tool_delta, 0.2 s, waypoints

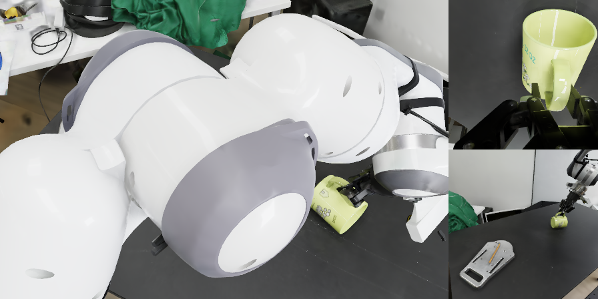R 250 764 447, -32 88 35, -74 0 -67, 32. Camera 876, 0 82 58, 100 0 0

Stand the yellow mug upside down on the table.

R497513501500547502501
